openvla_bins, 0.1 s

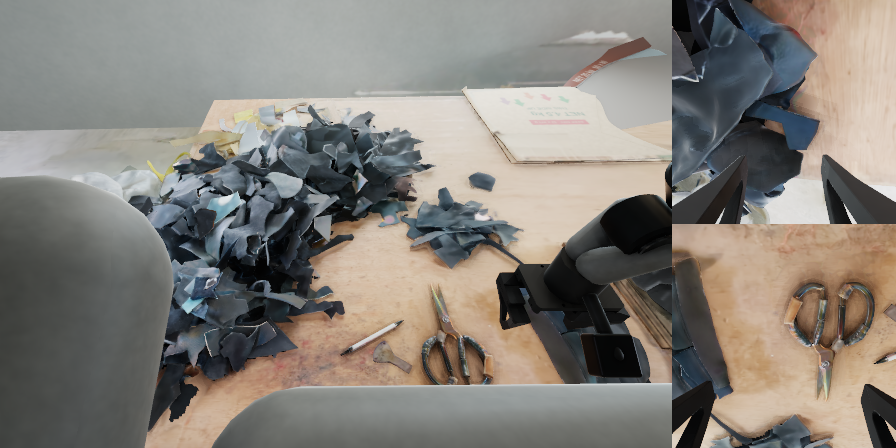R 286 138 471, 0 71 71, -100 0 0, 89. L -408 246 560, 6 41 91, -16 90 -40, 47. Base. Camera 628, 0 -70 -72

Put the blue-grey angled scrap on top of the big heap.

128 128 128 128 128 128 253 129 129 129 128 128 127 132 128 128 128
